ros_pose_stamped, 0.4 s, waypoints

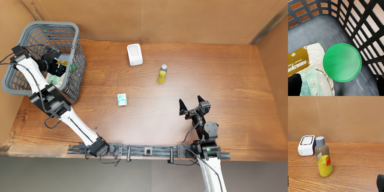R 241 -196 198, 97 26 -4, 25 -96 -12, 98. L 444 513 171, 54 -31 -78, -51 -86 -1, 86. Camera -41 38 943, 37 0 -93, 2 -100 1
right_pose: {position: {x: 0.2409, y: -0.1957, z: 0.1984}, orientation: {x: -0.719, y: -0.052, z: -0.681, w: 0.129}}
right_gripper: {position: 0.0982}
left_pose: {position: {x: 0.4435, y: 0.5130, z: 0.1715}, orientation: {x: 0.911, y: -0.250, z: 0.319, w: 0.082}}
left_gripper: {position: 0.0855}

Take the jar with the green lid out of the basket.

right_pose: {position: {x: 0.2409, y: -0.1957, z: 0.1985}, orientation: {x: -0.719, y: -0.052, z: -0.681, w: 0.129}}
left_pose: {position: {x: 0.4500, y: 0.5064, z: 0.1473}, orientation: {x: 0.908, y: -0.255, z: 0.317, w: 0.103}}
left_gripper: {position: 0.0856}
